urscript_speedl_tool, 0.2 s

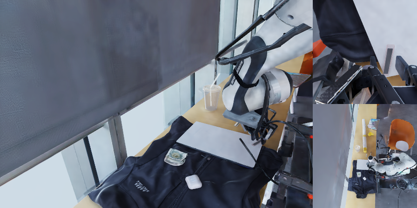R 356 470 652, 23 97 8, -56 6 83, 35. Camera 514, -3 41 91, 100 7 0

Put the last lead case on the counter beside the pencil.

speedl(in_tool([0.008, 0.003, 0.025, 0.00, 0.00, 0.00]), a=5)
rq_move(155)
